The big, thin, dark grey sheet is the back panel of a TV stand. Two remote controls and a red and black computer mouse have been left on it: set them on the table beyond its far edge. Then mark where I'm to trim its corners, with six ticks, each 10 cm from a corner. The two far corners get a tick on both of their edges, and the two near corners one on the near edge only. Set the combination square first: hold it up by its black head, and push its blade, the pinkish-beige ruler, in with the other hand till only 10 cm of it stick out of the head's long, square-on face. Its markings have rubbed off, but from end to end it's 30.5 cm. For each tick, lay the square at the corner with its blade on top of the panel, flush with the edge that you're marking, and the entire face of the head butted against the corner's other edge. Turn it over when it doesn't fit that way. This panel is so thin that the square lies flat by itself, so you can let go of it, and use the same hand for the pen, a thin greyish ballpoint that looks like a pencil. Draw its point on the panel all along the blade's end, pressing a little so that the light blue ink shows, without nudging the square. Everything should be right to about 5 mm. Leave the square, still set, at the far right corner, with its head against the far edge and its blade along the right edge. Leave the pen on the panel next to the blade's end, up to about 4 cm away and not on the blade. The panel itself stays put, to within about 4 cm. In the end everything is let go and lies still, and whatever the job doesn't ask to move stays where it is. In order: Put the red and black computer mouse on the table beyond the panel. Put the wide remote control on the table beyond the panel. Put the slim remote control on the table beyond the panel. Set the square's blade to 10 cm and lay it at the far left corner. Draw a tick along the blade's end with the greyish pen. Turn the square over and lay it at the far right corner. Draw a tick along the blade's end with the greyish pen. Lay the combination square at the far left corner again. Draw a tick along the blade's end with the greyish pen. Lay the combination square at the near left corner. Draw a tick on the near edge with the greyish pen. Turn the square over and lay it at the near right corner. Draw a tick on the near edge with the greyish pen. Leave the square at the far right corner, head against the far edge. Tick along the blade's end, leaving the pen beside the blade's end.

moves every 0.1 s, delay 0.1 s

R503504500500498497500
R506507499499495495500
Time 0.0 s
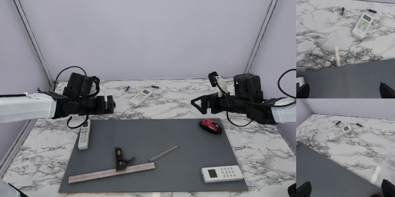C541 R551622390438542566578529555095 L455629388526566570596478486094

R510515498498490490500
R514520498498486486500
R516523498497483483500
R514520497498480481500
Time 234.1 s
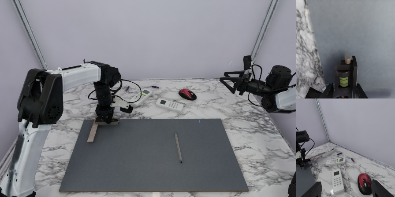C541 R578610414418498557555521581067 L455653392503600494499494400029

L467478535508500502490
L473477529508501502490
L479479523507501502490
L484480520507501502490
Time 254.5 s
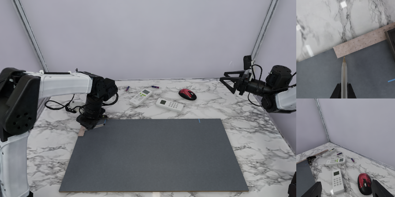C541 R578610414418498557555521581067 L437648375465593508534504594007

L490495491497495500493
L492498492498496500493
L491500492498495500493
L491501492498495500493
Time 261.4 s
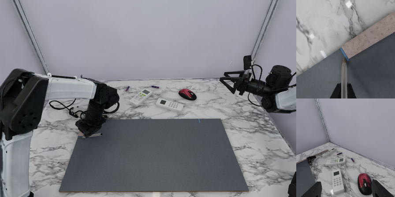C541 R578610414418498557555521581067 L437653369460592502553521582007

L510500500500503496493
L510500500500502495493
L510500501500501495493
L509500501500501495493
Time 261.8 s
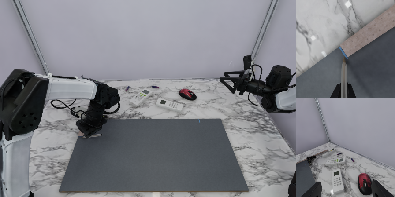C541 R578610414418498557555521581067 L437653369460592502555522580007

L509500501501500496493
L508500501501500496493
L508500501501500496493
L507500501501500496493
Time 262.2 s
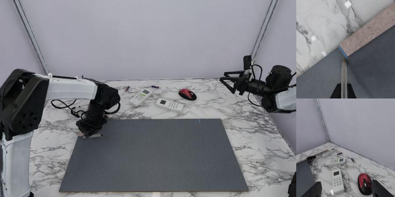C541 R578610414418498557555521581067 L437653369460592503556522580007

L506500501501499496493
L505500501500499497493
L505500501500499497493
L505500501500499497493
L504500500
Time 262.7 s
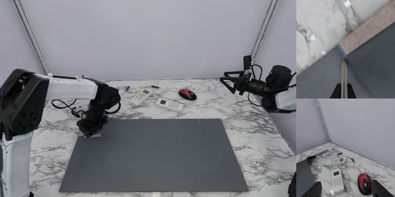C541 R578610414418498557555521581067 L438653369461592503556522580007

L502500500
L502500500
hold
hold
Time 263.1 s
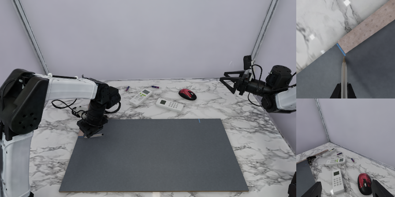C541 R578610414418498557555521581067 L439653369462592502556521580007

hold
hold
L501494502503497498493
L502488503506495497493
L502483504509493496493
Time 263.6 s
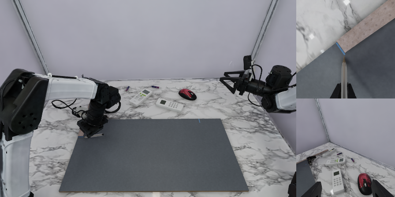C541 R578610414418498557555521581067 L440653369464593502556520580007

L498478506511491498493
L491481504509493503493
L484485502506494507493
L484489502507498512493
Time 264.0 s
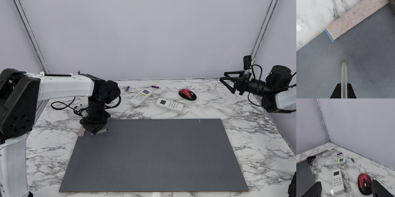C541 R578610414418498557555521581067 L445650371476597507553507585007

L486489503509500516493
L492485506514503521493
L494482509519504526493
L494479514523505530493
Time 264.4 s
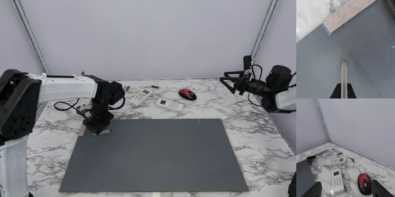C541 R578610414418498557555521581067 L449649370473596512555505583007

L494477518526505532493
L491484521527505533493
L489491521527504534493
L487498521527504533493
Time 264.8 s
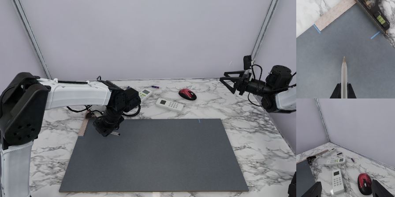C541 R578610414418498557555521581067 L457647371459585533563500578007

L488501521528505533493
L487501521526504528493
L484503518523503524493
L480502515518501520493
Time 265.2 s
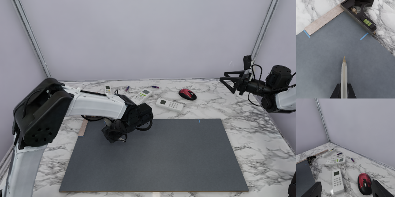C541 R578610414418498557555521581067 L460652373450573546566498575007

L478501514515500517493
L479497512512500515493
L479497510510500515493
L479497508509500516493
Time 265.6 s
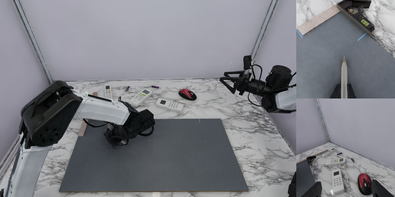C541 R578610414418498557555521581067 L460656375448569551567495574007

L478497507508500516493
L477498506508500517493
L477497506507500517493
L477497506507500517493
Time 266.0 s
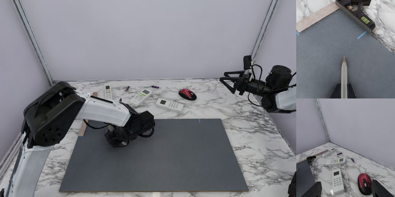C541 R578610414418498557555521581067 L460658375448568552567495574007

L477498505507500516493
L477499505506500515493
L477498505506500515493
L477498504505500515493
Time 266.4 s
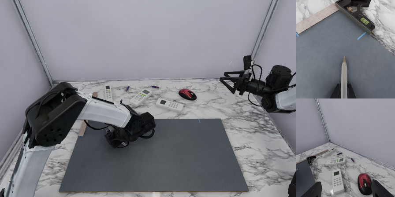C541 R578610414418498557555521581067 L460658375447566553567495574007

L477498504505500515493
L477498504505500515493
L477498504505500515493
L480498503504500514493
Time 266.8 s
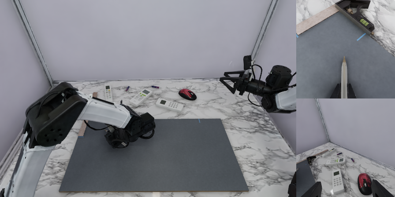C541 R578610414418498557555521581067 L459658376446564555568495574007

L483497502503500511493
L487496501502499508493
L489496500501499506493
L493495501501499504493
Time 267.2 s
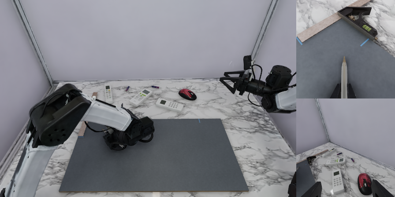C541 R578610414418498557555521581067 L456659376441558556568499573007

L495495501
L497496502
L500496502
L502496503
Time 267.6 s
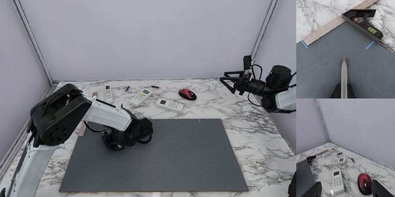C541 R578610414418498557555521581067 L454659375439557555567501574007

L503496503
L503496503
L503496502
L503496502
L503496502
L503496502
L503497502
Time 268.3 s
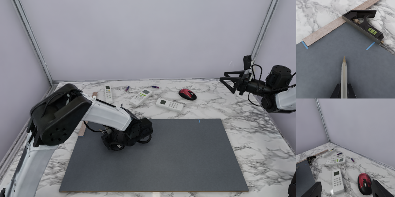C541 R578610414418498557555521581067 L454658375438556555567501574007

L503497502
L503497502501501498517
L503498502501500498517
L503498501500500498515
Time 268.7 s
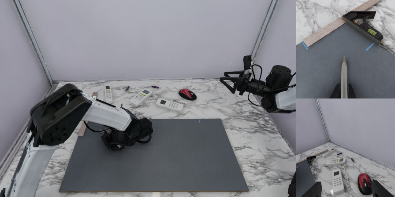C541 R578610414418498557555521581067 L454658376439556555567501574022

L503498501
L503498501
L503498501
L502489501500502499500
L501480501499503500500
L499476503495509501535
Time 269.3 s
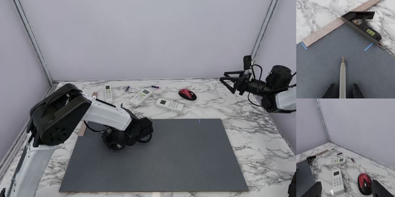C541 R578610414418498557555521581067 L455657376439556556568500574023

L497476505492514503535
L494484505488520506522
L493492506485523507500
L494498507483526508500
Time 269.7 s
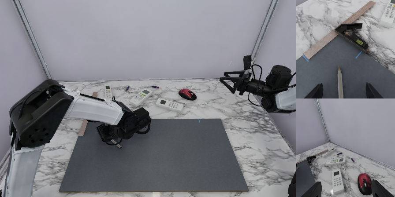C541 R578610414418498557555521581067 L454647378447558561578505563057

L498500508483527507500
L501499509483528506500
L502499509484529506500
L502500509484529506500
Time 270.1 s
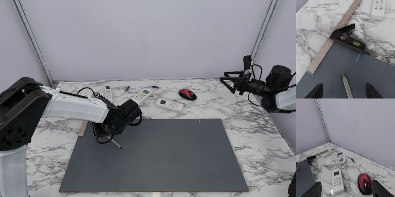C541 R578610414418498557555521581067 L452644380457564564589518542057

L502501509484529506500
L502504510484529505500
L502507511484529505500
L501509510484530505500
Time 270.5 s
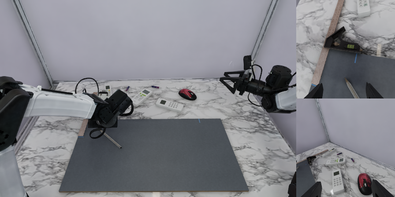C541 R578610414418498557555521581067 L450642383467569564594526520057

L502510511484530505500
L502510510484531504500
L503509511485531504500
L504507511485532503500
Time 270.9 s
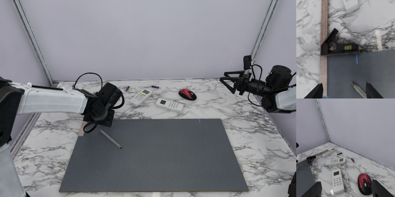C541 R578610414418498557555521581067 L447644386478578558593534490057

L506504513486532502500
L508500515486532501500
L507501514485532502500
L506506511484533503500
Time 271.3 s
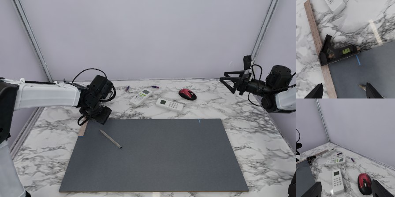C541 R578610414418498557555521581067 L446642390488583554587535466057

L504514507482533504500
L503519504480533505500
L502518504480533505500
L502516504481532504500
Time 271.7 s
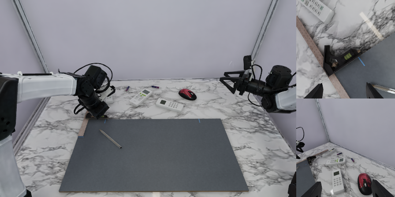C541 R578610414418498557555521581067 L444641395497590544571533438057

L502515503481532504500
L501516502480531504500
L501516502480531504500
L500517500480530503500
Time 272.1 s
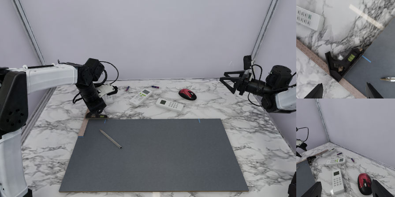C541 R578610414418498557555521581067 L443641400500595533550528418057

L499518498480530503500
L498520496479529503500
L499522495479529503500
L499524493479527502500
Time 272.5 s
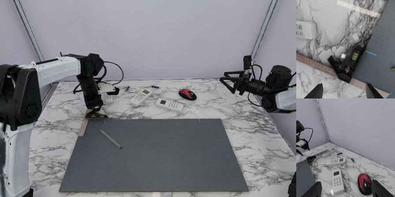C541 R578610414418498557555521581067 L441641404500598520526520406057

L499525491480524501500
L500523490482521500500
L500523489485515499500
L502522489488511498500
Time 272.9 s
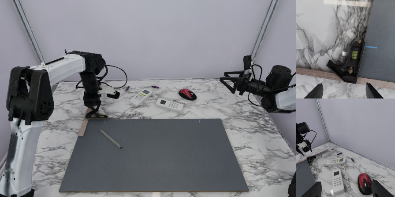C541 R578610414418498557555521581067 L440644406498600510507510401057

L502523489489508497500
L503521492491505496500
L504519494492503496500
L504516494493502496500
